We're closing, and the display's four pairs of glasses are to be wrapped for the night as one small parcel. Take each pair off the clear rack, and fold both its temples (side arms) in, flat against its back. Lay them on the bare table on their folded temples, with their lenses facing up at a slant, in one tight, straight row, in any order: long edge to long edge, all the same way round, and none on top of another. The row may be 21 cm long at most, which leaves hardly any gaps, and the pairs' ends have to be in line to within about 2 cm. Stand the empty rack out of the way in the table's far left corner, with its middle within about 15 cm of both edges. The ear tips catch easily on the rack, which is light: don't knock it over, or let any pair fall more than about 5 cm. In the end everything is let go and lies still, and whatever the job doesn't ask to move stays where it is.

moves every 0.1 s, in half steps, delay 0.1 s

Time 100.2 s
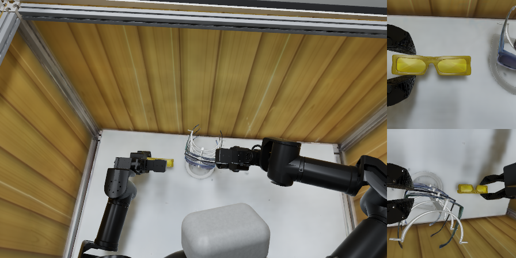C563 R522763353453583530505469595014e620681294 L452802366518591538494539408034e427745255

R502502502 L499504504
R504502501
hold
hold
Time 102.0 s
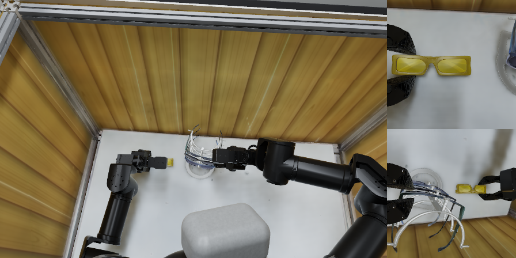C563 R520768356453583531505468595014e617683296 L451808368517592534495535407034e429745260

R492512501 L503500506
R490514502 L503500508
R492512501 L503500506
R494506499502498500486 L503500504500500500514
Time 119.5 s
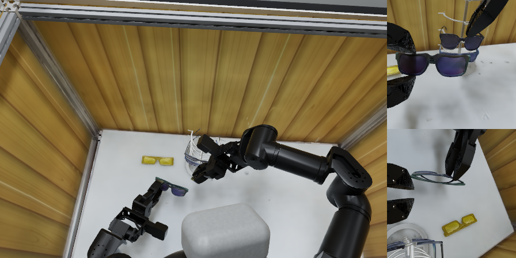C563 R500771338441581496527524593014e604691304 L469782333542556572483582446038e420731204

R519504507508498497500 L482518517492494501490
R520502509508498497500 L484518517492494501490
R513502508506498497500 L488512514496496501490
R515504506508498497500 L490510514494496501490
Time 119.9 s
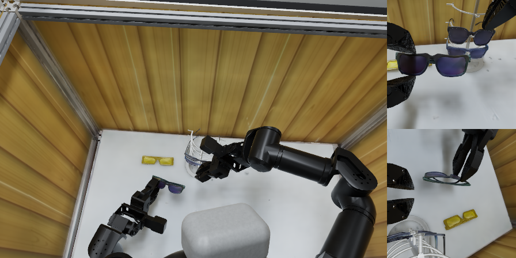C563 R503772340443582500526518595014e607690302 L465786336539560570484579441038e420734208

R519504507510496498500 L486514514492496501490
R524504510510496498500 L485514521492494501490
R524504510510496496500 L483518519490494504490
R522504509510496496500 L485516521490494502490
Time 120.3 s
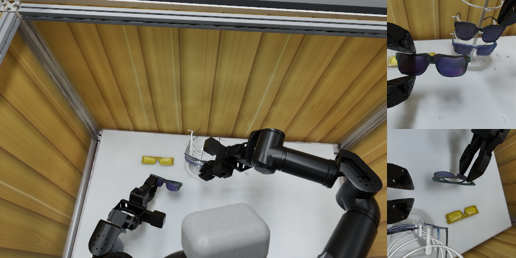C563 R507772342444583504524511596014e610690301 L462789339535565568485575436038e421736211

R522504509510496496500 L485516521492492501490
R522504509508498497500 L487514518492494501490
R520504509510498496500 L488514516490494502490
R522504513510496496500 L485514521490494502490
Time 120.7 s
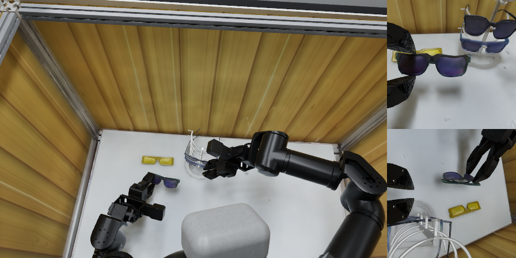C563 R511773344446584509522504597014e612689299 L459792342531570564487570430038e422739216

R524504512512496496500 L487514522490492502490
R524504512512496496500 L487514522490492502490
R522506509510496496500 L491512520492494501490
R520506509508498497500 L489512518492494503490
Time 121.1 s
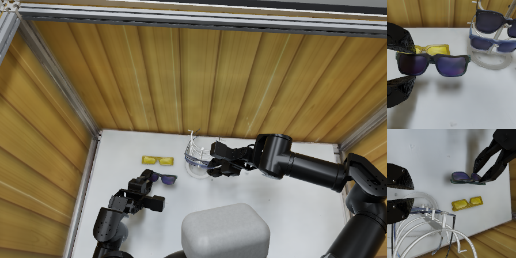C563 R515774347448584514520495598014e615688298 L456796346527575560490565424038e423741222

R515504506506498499500 L492510513494496503490
R511504506506498499500 L496506513494496501490
R513504506508498497500 L492508513492496501490
R511504508508498497500 L494508515494496501490
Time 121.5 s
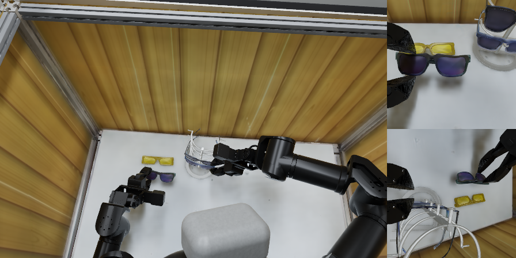C563 R518774349449584518518490598014e616688296 L454798349524578557491560421038e424743226

R509504507506498499500 L494508513496496501490
R509504507506498499500 L496508511494496501490
R509504505506498497500 L494506511494496501490
R507504503 L496504511496496501490
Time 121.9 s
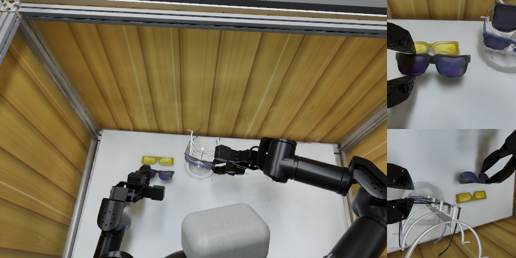C563 R520775351449584522517485597014e617687295 L453799351522581554493557418038e425744230

R507502505504498497500 L497506507
R507504505 L499504506496498501490
R507502503504498499500 L497504507
R507504503 L497502509498496500490
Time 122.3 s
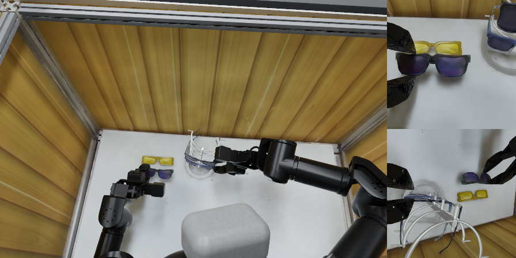C563 R520775352450584523515482597014e618687295 L452800352520583553494555417038e426745232

R509504503504498499500 L497506507496496501490
R507504503 L499504506
R506504501502500498500 L497502507498498500490
R505504503 L497504505496498501490
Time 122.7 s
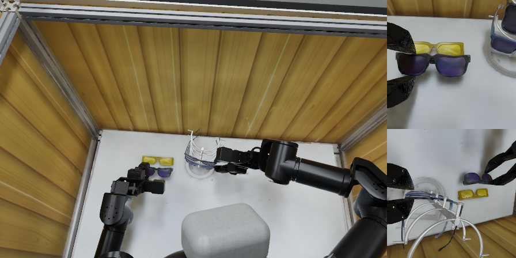C563 R522775353450583525514479597014e618687295 L451801354519584551495553415038e426745235

R505504505504498497500 L499504506
R505504505 L499504508496498501490
R505504505504498499500e503508495 L497504507
R505504505e503508495 L499502506
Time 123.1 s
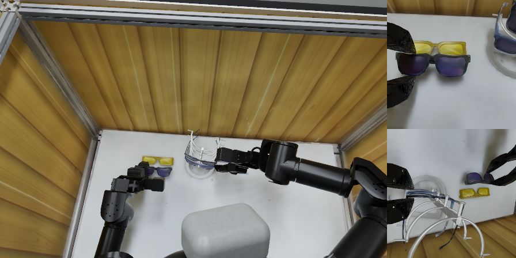C563 R522776354451583527513477596014e618687294 L451802355518585549496551414038e427746237

R502504500
hold
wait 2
R494508503 L503508504498498500490
R489518506 L501516506
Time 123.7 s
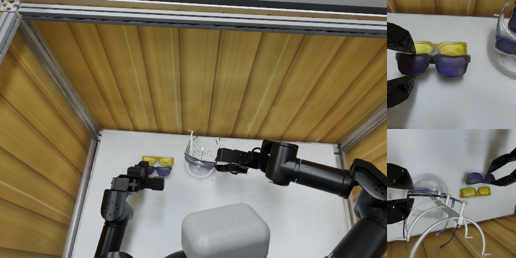C563 R523776355451583527513476596014e618688294 L450802355518585549496550414038e427746238

R487522508 L501518504498496500490
R494516503 L498512502
R496514501 L503512504498498500490
R494514503 L501516506
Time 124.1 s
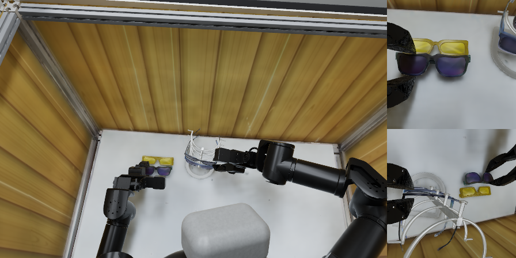C563 R521779356451583527513476596014e617690295 L450805356517586548498549413038e428746239

R492516503 L501518506498498500490
R496512501 L498512502
R496512501 L501504504e489496510
R494514501 L499502506e487496510
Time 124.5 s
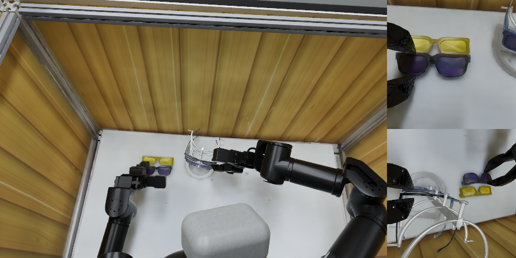C563 R520781357451583527513476596014e615691296 L451808357516586548499548412038e429747240

R494514501 L497502507
R496514501 L499502506
R498508500498500500486 L499500504498500502514
R500506498498500498486 L498500502500500500510
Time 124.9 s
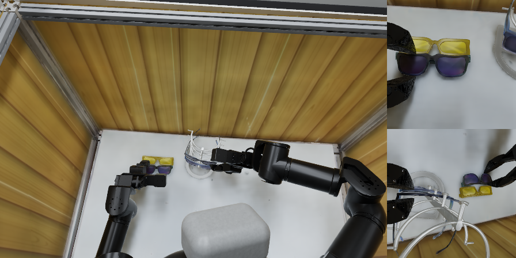C563 R519783357451583527513476596012e614692297 L451808358516587547498548412039e428746242

R500504498500500498491 L500500500500500500507
L497502496
L497504496
R499502496 L497502496
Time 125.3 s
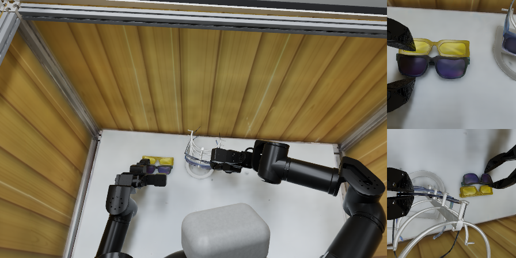C563 R519783357451583527513476596004e614692297 L451808358516587548498548412046e428746242

R499502496
R499496496 L497492494
R499488494 L496482490
R499482496 L496478488
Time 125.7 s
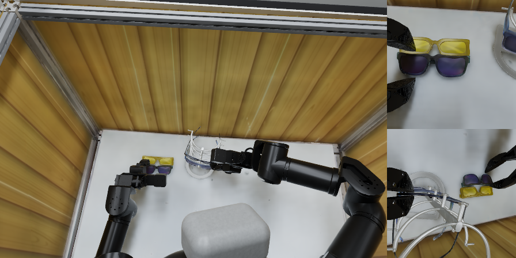C563 R518783356451583527513477596004e614692297 L451807357516587547498548412046e427746241

R500478500 L496478488
R501482504 L497486494
R499488506 L498494498
R501494508
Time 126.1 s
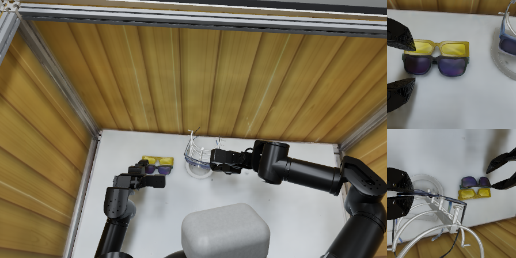C563 R518781355451583526512477597004e614691297 L450804356516587547498548412046e427746240

R501494508
R501494506
R501494508
R503496506
R503498504
hold
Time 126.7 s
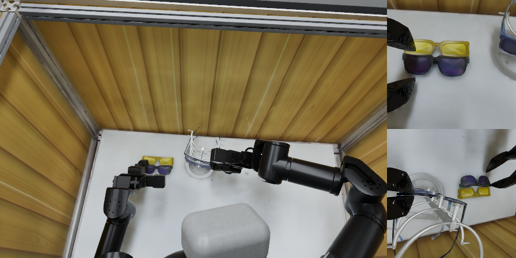C563 R518780356451583527513477596004e614691297 L450804356516587547498548412046e426746239

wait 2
R499492492498502502496 L501492492504502499505
R495484483496504503496 L503484483506504499505
R494482477494504503496 L505480479508504499500
R493482481 L505482483508504499500
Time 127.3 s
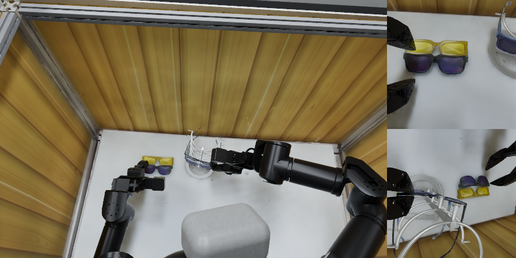C563 R518778354451583526515479597004e615690297 L450802354517585549497550414050e426745236

R495490481 L505484481508506499508
R490496477498500498496 L505482481508506499508
R489500471 L505480479508506499506
R486500474498500498496 L507478479508506497500
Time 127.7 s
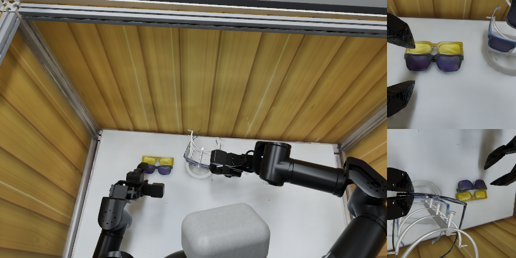C563 R517776350451584525516480597004e616690296 L451798350520582553495555417057e424744230

R485500472 L507480479508506499500
R488500478498500498496 L503484483506504499500
R488502476 L505484483508504499507
R486502474 L508480485510504498507
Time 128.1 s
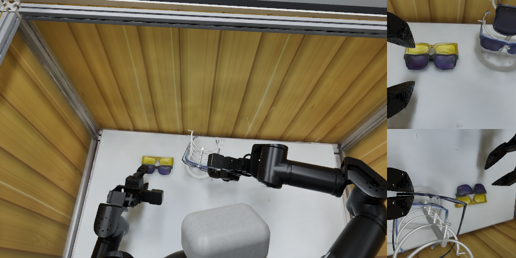C563 R515776346452584525517481597004e615690297 L453794346523579557493559420058e422741224

R485504468 L509482478508506499506
R485504468502500500496 L509480480510506498500
R485502468 L509480480510506498500
R484504464 L511480478508506497500
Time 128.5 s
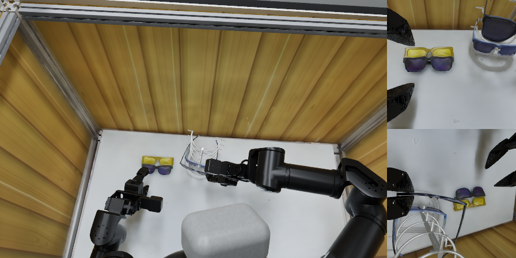C563 R513776342453584526517480596004e615691297 L454790343526575561491565424064e420739218

R485504468500500498496 L509480478510506496500
R490504477 L504486487506504499500
R484498478498500502496 L506490485506504499505
R486496476 L510480486510506498505
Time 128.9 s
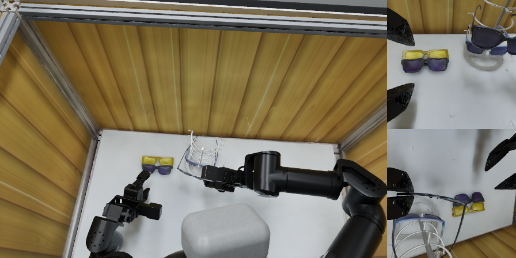C563 R511776337453584527518479596004e614692297 L456787339529571564490569428065e419736213

R485496470496500503496 L511482480510508498500
R483494470 L511480482510508498500
R481494473498500502496 L511480480508506499500
R481494469497500505496 L511480480510506498500
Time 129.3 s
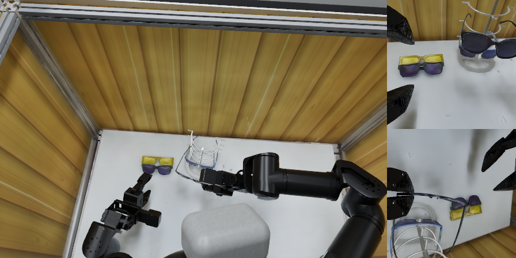C563 R509775333452584526519481596004e614693297 L458783336533566567487574434069e418733208

R488498478 L508488487506504499500
R489496483492502503496 L508490487506504499500
R485492484488502504496 L512482486510506498500
R483492484489502506496 L513480482510508498500
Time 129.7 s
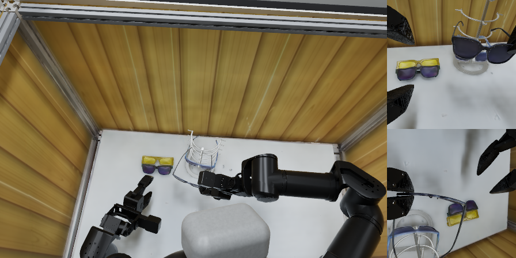C563 R506774329450584523521485597004e613694297 L460779333536562570486578439069e417730204

R483492482487502506496 L513480482510508498500
R485494484487502506496 L512482484510506498500
R484492488485502506496 L512484484510506498500
R482494487481502505496 L512484486508506497500
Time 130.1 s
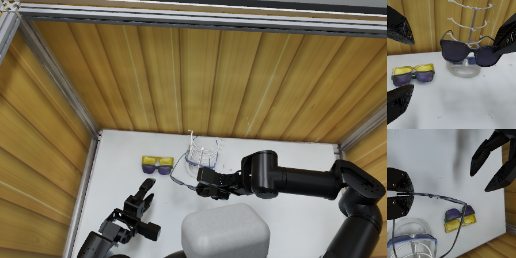C563 R503772326447583517522495597004e613694297 L463775330541556572484582445069e416726200

R482492489481502505496 L512486486508506497500
R487494494486502504496 L509488491508504499500
R489496496486502504496 L509490491506504499500
R485496492485500506496 L509488491506504499500
